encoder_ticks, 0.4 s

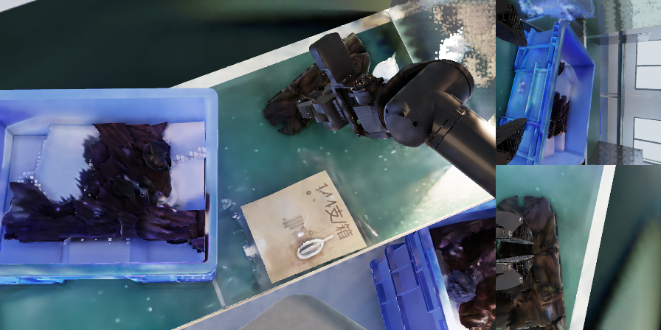R joints -34 -48 39 -88 -66 51 -14, 556 -294 21, 54 14 -83, 24 -97 0, 15. L joints 74 6 7 -148 9 -4 -5, 259 232 190, 95 -12 -29, -12 -99 3, 92. Camera 134 2 1101, 30 -12 -95, -38 -93 0
1662,1507,2495,1043,1293,2627,1885,15,2892,2116,2126,367,2154,2007,1993,92

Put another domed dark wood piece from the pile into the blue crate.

1779,1635,2358,1003,1112,2550,1445,14,2892,2116,2126,367,2154,2007,1993,92
